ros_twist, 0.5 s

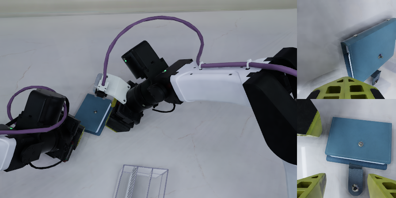R 323 73 53, 11 65 -75, 98 -21 -4, 49. L 288 158 26, 53 -30 -79, 67 -42 61, 0. Camera -98 -5 710, 58 -2 -82, -3 -100 0

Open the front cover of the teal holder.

right_twist: {linear: {x: -0.002, y: -0.001, z: -0.003}, angular: {x: 0.00, y: 0.01, z: 0.00}}
right_gripper: {position: 0.050}
left_twist: {linear: {x: -0.018, y: -0.011, z: -0.005}, angular: {x: -0.03, y: -0.05, z: 0.15}}
left_gripper: {position: 0.000}
